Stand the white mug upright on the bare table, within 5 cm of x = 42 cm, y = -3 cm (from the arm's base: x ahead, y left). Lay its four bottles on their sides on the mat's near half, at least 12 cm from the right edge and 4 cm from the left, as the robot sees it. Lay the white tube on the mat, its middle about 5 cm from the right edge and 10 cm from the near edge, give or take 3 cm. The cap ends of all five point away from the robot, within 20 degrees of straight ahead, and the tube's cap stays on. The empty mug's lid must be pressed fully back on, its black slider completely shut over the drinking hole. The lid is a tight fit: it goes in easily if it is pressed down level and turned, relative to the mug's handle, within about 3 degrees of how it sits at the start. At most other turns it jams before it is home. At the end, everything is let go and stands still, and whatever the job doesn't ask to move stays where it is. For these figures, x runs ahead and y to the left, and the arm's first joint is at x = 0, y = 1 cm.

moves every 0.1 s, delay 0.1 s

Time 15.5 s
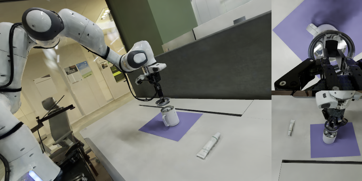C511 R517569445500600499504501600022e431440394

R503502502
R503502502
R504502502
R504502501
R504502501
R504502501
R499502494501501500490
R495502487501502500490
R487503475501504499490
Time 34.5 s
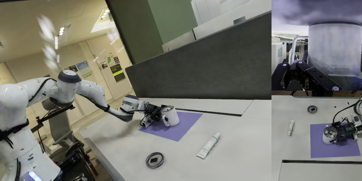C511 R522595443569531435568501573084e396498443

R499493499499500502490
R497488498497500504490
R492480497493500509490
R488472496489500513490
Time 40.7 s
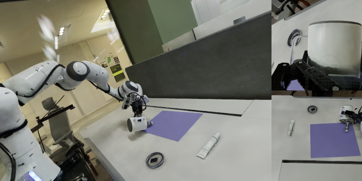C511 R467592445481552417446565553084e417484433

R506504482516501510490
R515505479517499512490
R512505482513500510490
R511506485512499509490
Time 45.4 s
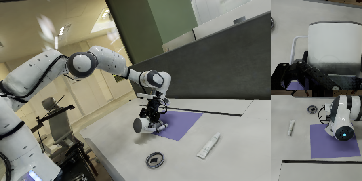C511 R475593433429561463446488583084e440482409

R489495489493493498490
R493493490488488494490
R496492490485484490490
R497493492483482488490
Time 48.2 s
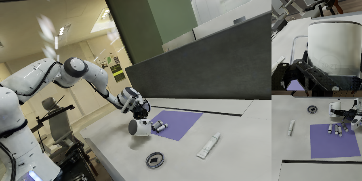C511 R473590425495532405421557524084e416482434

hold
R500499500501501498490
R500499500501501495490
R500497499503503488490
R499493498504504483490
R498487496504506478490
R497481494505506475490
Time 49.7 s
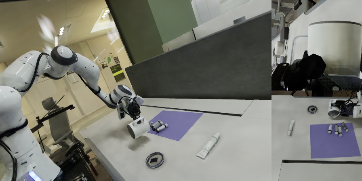C511 R472588421509546411476587543084e407463435

R491494487506507473490
R492493488507507473490
R493490488507507472490
R494488488506507472490
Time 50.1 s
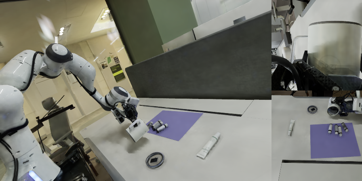C511 R470588418515548414503587549084e402459435

R495486489506506472490
R496486490506506472490
R496486490507506472490
R497485491507506472490
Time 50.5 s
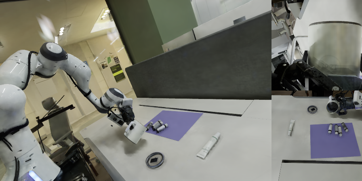C511 R468587416523548415529580553084e395456437

R498486492507506473490
R499486493507506473490
R500488495507506472490
R501489496506506472490
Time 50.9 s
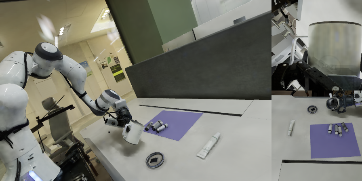C511 R466585413531546417551566555084e388454438

R502492498506506472490
R504494499506506472490
R506500500506505472490
R508505500506505471490
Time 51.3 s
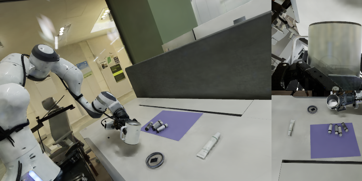C511 R465584412537542417570546555084e382456439

R509510500505505471490
R509514500505506471490e482535515
R509516502505506471490e483539514
R509517504505506473490
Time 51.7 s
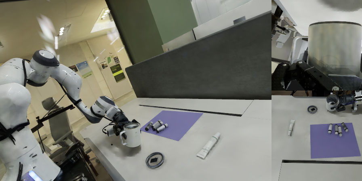C511 R464588411543536417582523553084e377462442

R510513506504504480490
R510511507503503484490
R509509507503503487490
R509507507503503489490
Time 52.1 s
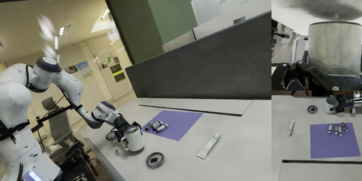C511 R464592411546532417586508551084e374469445

R509507506502503491490
R509507506501502494490e488523505
R508505506501502495490e487522504
R508504506500501496490
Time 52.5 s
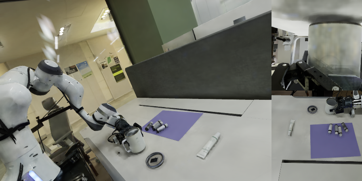C511 R465595410546531417587502549084e373472445

R508504507
R508502507
R509501507
R508501506
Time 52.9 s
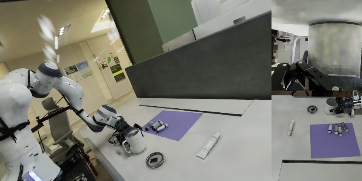C511 R465595411547529417587501549084e372475446

R507501506
R507501506
R507501506
R506501506
R504501504
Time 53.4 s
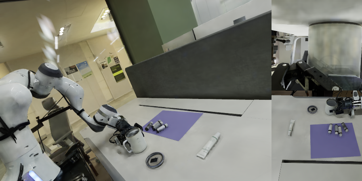C511 R466596412547530417587500549084e371476446

R502501502
hold
hold
hold
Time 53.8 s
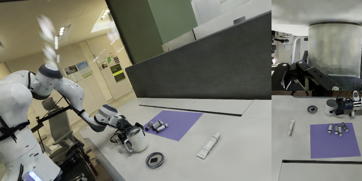C511 R467596412547529417587500549084e371477446

hold
hold
R499501500
R500500500
R500500500501500500514
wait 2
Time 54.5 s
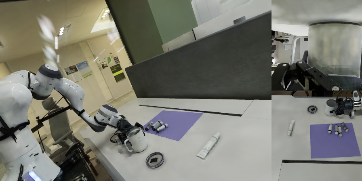C511 R467596412547529417587500549088e371477446

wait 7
R499499500
R497499501
R494497505
R491496509e490498500
R486493517e487496499
R483490523
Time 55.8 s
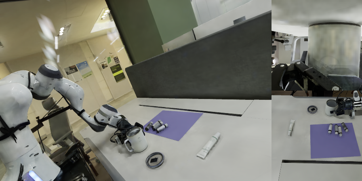C511 R466596414547530417587499549089e369477446

R482485530499499501500
R482480533498499502500
R486474531498496506500
R490471527498493509500
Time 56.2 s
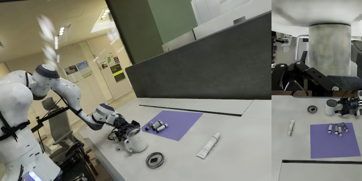C511 R462593423550532419585499552089e366474445

R496465519498488513500
R500460512498484515500
R502461508499481518500
R501463506500480519500
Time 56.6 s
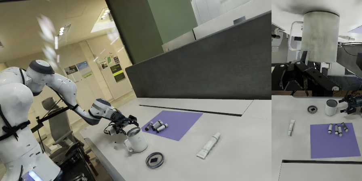C511 R463585430556537426577510563089e363464443

R500471506500479520460
R500478507500478521460
R501486509500478521460
R502492510500478520460
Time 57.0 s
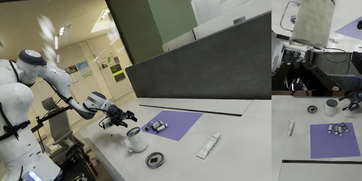C511 R466579433562549439559522578067e364452438

R503495512500478520469
R504496512500479520478
R506497513500479520487
R508496513500479520500
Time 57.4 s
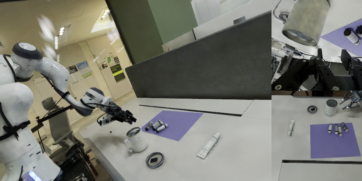C511 R467579437564560453536530588036e367444434

R508496513500478520500
R508496513500478520500
R508495514500478520500
R508495514500478519500
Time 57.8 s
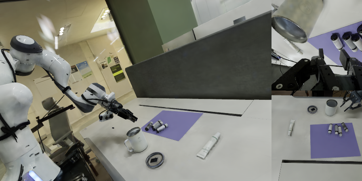C511 R471579441560573466511534593036e375439430

R507496515500478519500
R506497515500478519500
R506497516501477519500
R507496517501477519500
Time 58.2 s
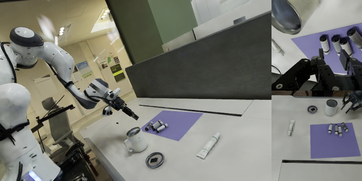C511 R473580445551583478486533593036e386434424

R509495518501477519500
R511495518501477518500
R511495519501477518500
R511496518501477518500
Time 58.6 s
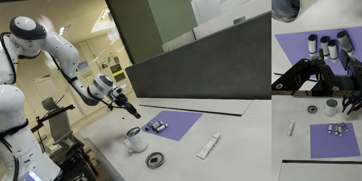C511 R476580449537592489460527588036e400430414

R510499518501477518500
R510502516500478517500
R510508515498478517500
R508512515498480516500
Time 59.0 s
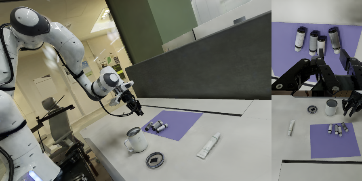C511 R479579454523597499438516577036e413429404

R506515514498484514500
R504519514498487512500
R502519513498488511500
R501518512498490510500
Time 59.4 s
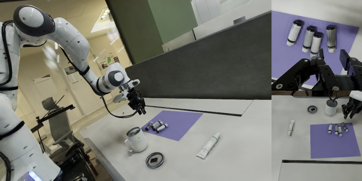C511 R482581457512599501426509567036e421432399

R501517511498491510500
R501515508498492509500
R502514508498493509500
R501513508499493509500
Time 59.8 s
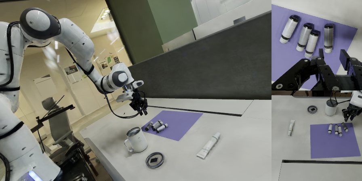C511 R483584459506600501421504561036e425436398

R500512507499494507500
R499510505499496506500
R497509504498497505500
R495507503498498504500
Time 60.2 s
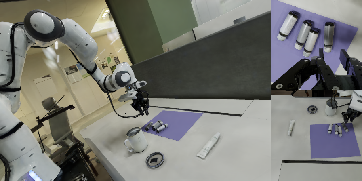C511 R484585460503600502419501558036e428438397

R495506503498499504500
R495506502498499504500
R496505502499499503500
R498504501
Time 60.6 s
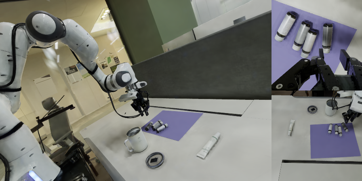C511 R483586461500600500418500557036e428439397

R500502500
hold
hold
hold
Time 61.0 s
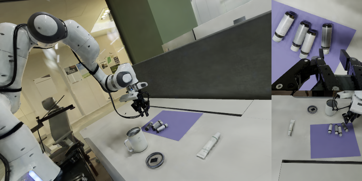C511 R483587461500600500418499557036e429440398

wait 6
R500505499
R500510499
R501523500
R502533500
R505530502
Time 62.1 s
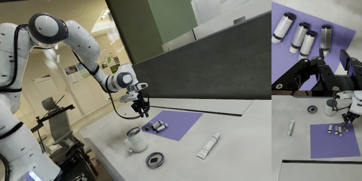C511 R482590460498600500418498557036e430442398

R508531503
R509528505501500497500
R509526505501500496500
R509523505500500496500
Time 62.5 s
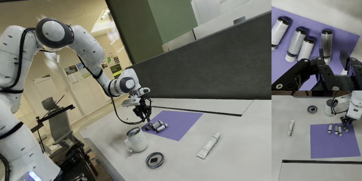C511 R481597460496600500419497558036e433447399

R508521505500500496500
R508518505500499495500
R508516504501500495500
R508515503501500495500
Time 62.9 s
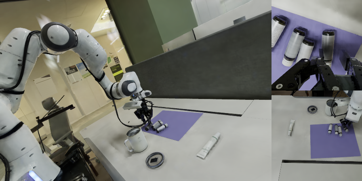C511 R482602460496600500418497558036e434450401

R508513503500500496500
R508512503500500496500
R508512503500500496500
R507510503500500495500
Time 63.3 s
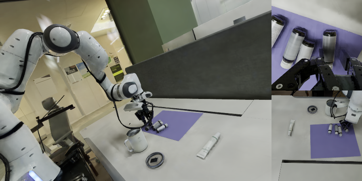C511 R482604460496600500419496558036e435452402

R507508502500500495500
R506507502500500495500
R506505503500500496500
R506505503500500496500
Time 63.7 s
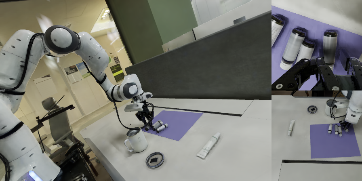C511 R482605460496600500418497558036e435453402

R506505502500500496500
R505505502500501496500
R503504502
R501502501
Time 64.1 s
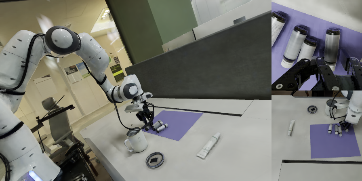C511 R483606461499600500418499557036e435453403

hold
hold
hold
hold
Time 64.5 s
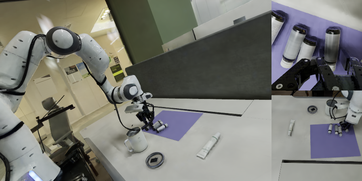C511 R484606461500600500419500558036e435454404

hold
hold
R500499500500500501464
R499499500500500501464
R499499500500500501467
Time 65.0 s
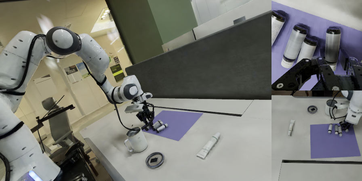C511 R484606461500600500419500558024e435454404

R499499499500500501476
R499499499500500501478
R499499499500500501479
R499499499500499501479
hold
